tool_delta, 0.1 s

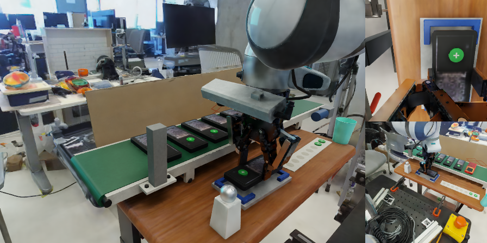R 145 258 405, -1 100 2, -61 -2 79, 53. Camera 295, 1 37 93, 100 -2 0

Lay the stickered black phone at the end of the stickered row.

R510507445502501479483
